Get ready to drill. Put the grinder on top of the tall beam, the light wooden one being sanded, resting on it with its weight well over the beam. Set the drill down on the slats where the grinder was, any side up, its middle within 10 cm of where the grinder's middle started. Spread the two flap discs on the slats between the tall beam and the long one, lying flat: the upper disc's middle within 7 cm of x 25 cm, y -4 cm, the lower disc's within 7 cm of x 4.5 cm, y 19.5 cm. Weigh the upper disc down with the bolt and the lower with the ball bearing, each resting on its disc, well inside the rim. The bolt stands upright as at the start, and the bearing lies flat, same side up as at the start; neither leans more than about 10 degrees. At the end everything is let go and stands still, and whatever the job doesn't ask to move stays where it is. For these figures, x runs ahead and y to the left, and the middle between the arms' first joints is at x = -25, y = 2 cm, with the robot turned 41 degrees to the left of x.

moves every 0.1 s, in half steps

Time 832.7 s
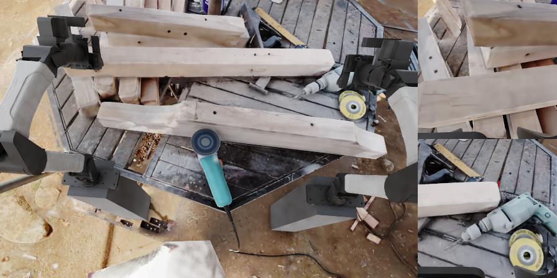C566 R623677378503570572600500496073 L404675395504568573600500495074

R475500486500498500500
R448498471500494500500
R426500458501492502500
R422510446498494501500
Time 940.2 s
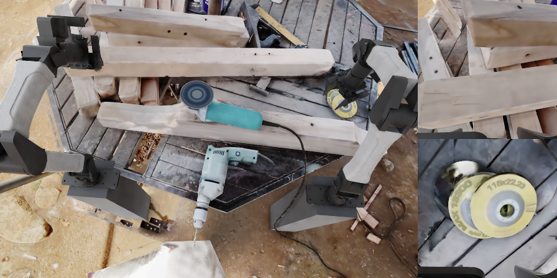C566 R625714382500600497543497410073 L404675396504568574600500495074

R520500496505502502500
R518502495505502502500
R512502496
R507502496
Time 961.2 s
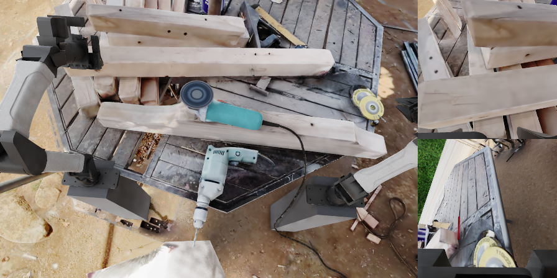C566 R687711379485542590553580472036 L404675396504568574600500495074

R503528489524508537500
R504524491525506534500
R506522490526504532500
R505522488526504532500
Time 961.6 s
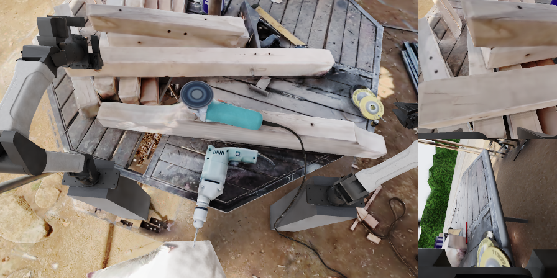C566 R688716379483531594535591477036 L404675396504568574600500495074

R503522485526504532500
R501520484523504531500
R501518484524502528500
R499516485523500526500
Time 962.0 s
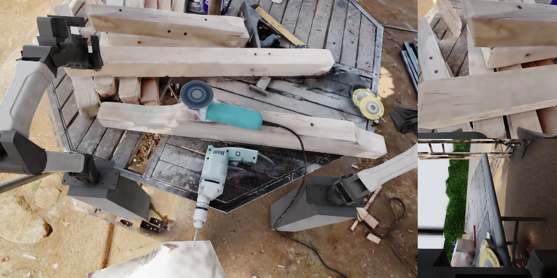C566 R689721378482521596520596482036 L404675396504568574600500495074

R497514486523498522500
R494506485517496516500
R492502484516494510500
R492500484515494508500
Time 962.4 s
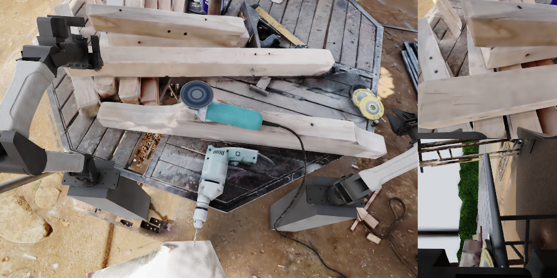C566 R690724378481511597508599490036 L404675396504568574600500495074

R492506484514494509500
R491512482512494510500
R493510483513494507500
R496506484513494504500
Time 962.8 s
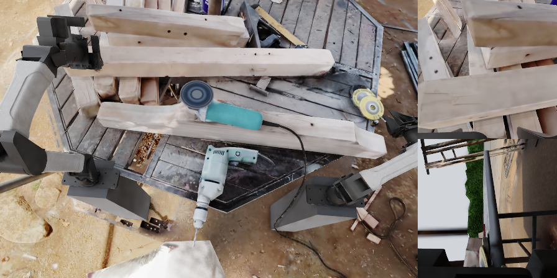C566 R688728378479506598500600494036 L404675396504568574600500495074

R500498487511494499500
R500490487509496495500
R500486487508496494500
R500490487505496493500
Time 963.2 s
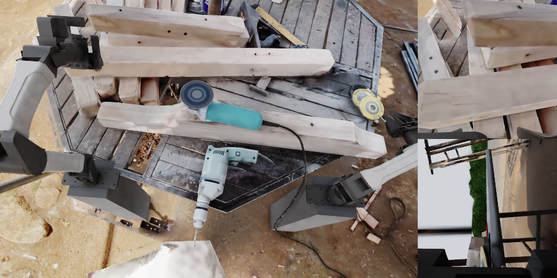C566 R688727378478503597499600497036 L404675396504568574600500495074

R499494485503496494500
R497498486503496496500
R498498488
R498500492
